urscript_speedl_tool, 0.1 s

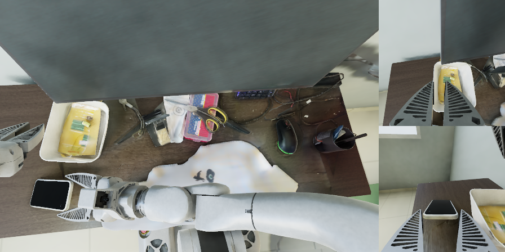R -244 688 13, -85 53 6, 6 -2 100, 85. L -299 568 158, 5 81 58, 100 -1 -8, 25. Camera 772, 10 95 30, 99 -11 0

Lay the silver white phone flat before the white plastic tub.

speedl(in_tool([-0.108, -0.008, 0.019, 0.00, 0.00, 0.00]), a=5) # right
rq_move(162) # right
speedl(in_tool([0.000, 0.000, 0.000, 0.00, 0.00, 0.00]), a=5) # left
rq_move(199) # left
